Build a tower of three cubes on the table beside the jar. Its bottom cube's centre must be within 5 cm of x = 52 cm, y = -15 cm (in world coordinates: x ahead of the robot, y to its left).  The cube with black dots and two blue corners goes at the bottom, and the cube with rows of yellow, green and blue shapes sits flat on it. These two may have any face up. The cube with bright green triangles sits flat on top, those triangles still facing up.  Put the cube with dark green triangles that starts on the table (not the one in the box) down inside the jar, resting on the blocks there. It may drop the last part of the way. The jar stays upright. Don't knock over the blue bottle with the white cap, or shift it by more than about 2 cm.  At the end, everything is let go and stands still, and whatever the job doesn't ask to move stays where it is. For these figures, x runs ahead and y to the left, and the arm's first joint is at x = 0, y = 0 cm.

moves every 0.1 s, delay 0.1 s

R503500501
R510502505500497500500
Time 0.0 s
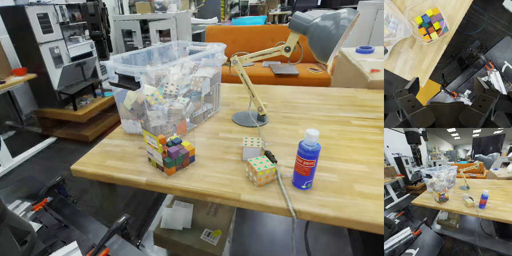C529 R455526384500600499520499402085

R522505510500493500500
R536509516500488500500
R552514523500482500500
R567520528500478500500
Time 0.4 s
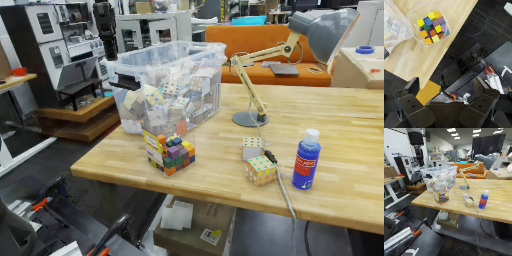C529 R461528386500600499527499404085

R580528532500473500500
R592537535500470500500
R601547536500467500500
R607558536500465501500
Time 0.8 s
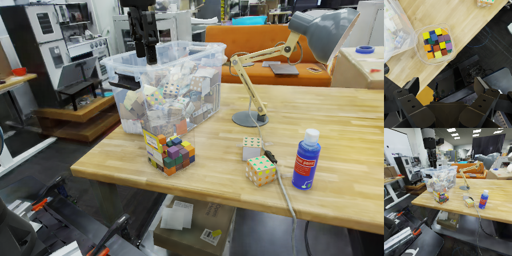C529 R478533393500600499545499411085

R610569534500463501500
R585557525500471501500
R584564523500471500500
R583572520501470500500
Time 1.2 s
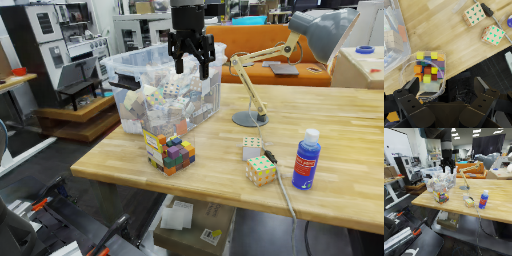C529 R503547401500600499568500427085

R587583519501468500500
R588593516500467500500
R567574511500474500500
R562576508500475500500
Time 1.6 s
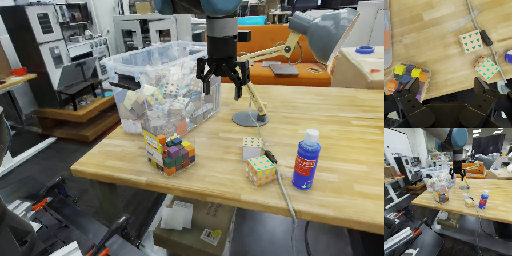C529 R526568405500600500586500449085

R556576505500476500500
R552577503500477500500
R547574502500478501500
R538565500500482501500
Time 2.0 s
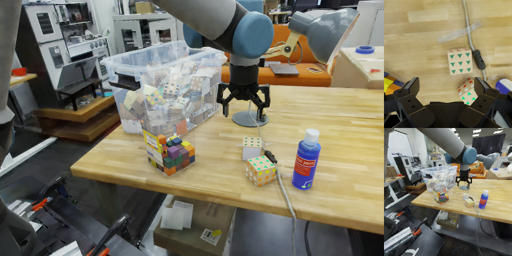C529 R539585407500600500594500467085

R528550500500486501500
R517533499500491500500
R510520499500495500500
R505511499
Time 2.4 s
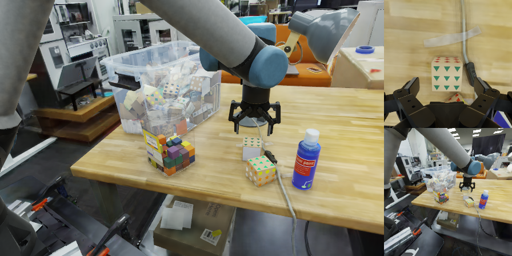C529 R545596407500600500598500478085

R502506499
R501504499
R500503499
R500502499
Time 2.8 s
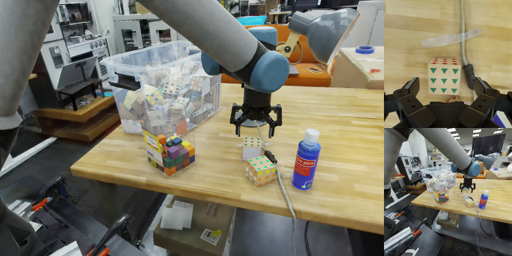C529 R546597406500600500598500479085

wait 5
R498503499500501500500
R497505499500502500500
R495507498500503500500
R494509498500504500500
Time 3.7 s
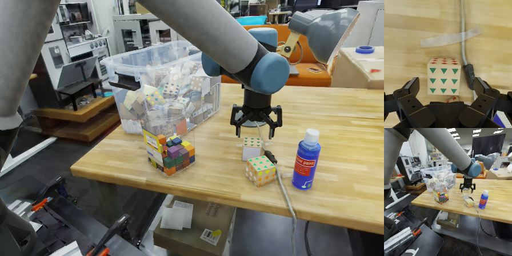C529 R546598406500600500598500478085

R494508498500504500500
R496509498500503501493
R497509499500502501493
R497509499500501501493
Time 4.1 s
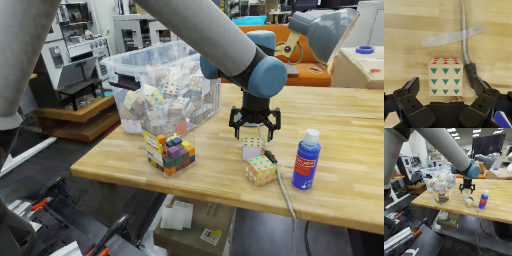C529 R545600406500600500597500475085

R498509499
R498508499
R498508500
R498507500
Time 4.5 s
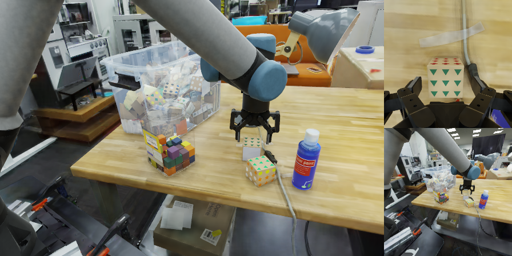C529 R545601406500600500597500475078

R498506500
R498506500
R498506500
R498506500
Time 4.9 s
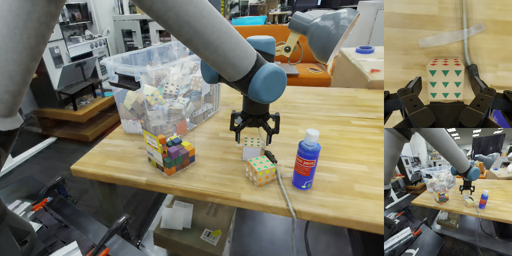C529 R545602406500600500597500475078

R498506500
R498506500
R498506500
R498506500
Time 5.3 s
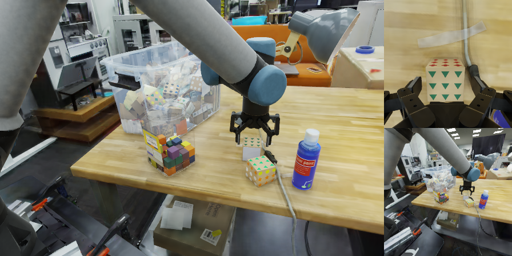C529 R545603406500600500597500475078

R498506500
R497506500
R497505500
R497504500500500500460
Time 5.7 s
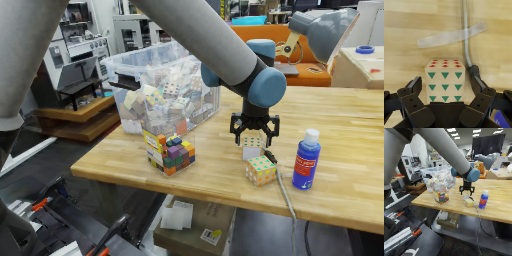C529 R545605406500600500597500475078

R498503500500500500460
R498502500500500500460
R498502500
R498501500500500500460
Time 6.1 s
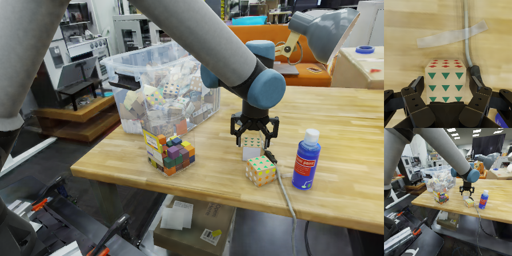C529 R545605406500600500597500475064

R499501500500500500460
R499501500500500500460
R499500500500500500460
R499500500500500500460
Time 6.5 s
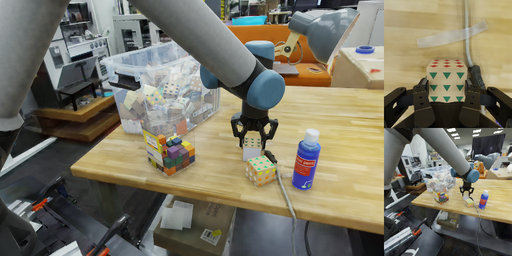C529 R545605406500600500597500475048

R499500500500500500460
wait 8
R499490500
R499480500
R499465500
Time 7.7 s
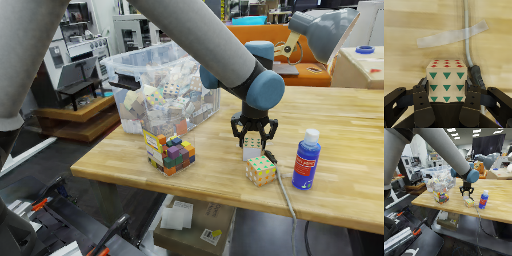C529 R544605406500600500597500475048

R500451500
R498434501
R496420501
R481415501
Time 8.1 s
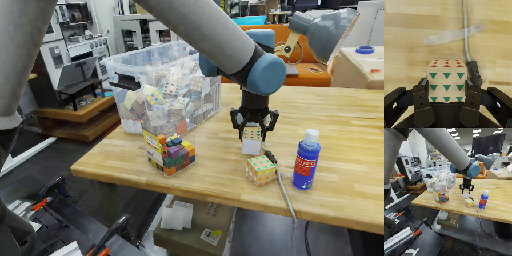C529 R544596405499600500597501475048

R483432501
R470434500
R457440499
R442440499
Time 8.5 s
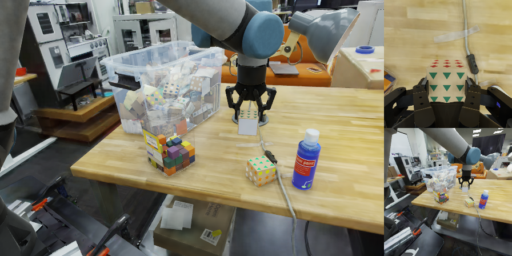C529 R538578405500600500597500475048

R431441498500500500490
R444455499
R441456498
R438455498
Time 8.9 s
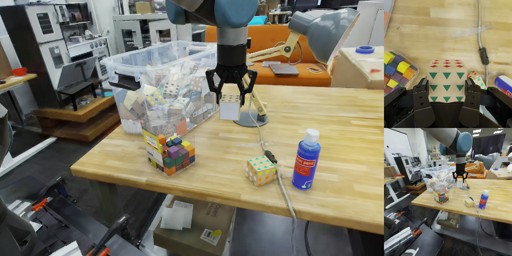C529 R525566405500600500597500475048

R431451498
R424448497
R440459498
R438458497
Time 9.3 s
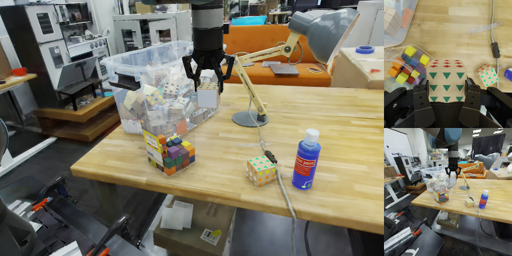C529 R508554405500600500597500475048

R437457497
R431452497
R432454497
R436456498
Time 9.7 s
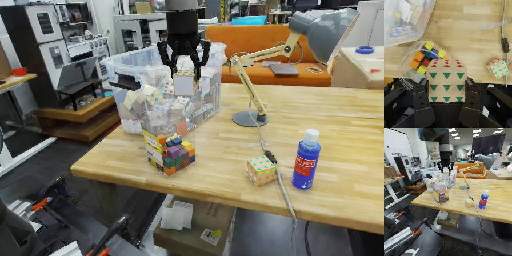C529 R495546405500600500597500475048

R453468498
R469478498
R482487499
R491492499
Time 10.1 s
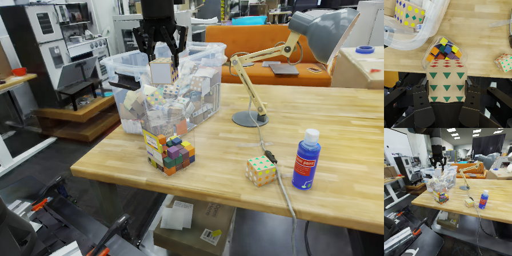C529 R482538405500600500597500475048

R495495499
R497497499
R499498500
hold
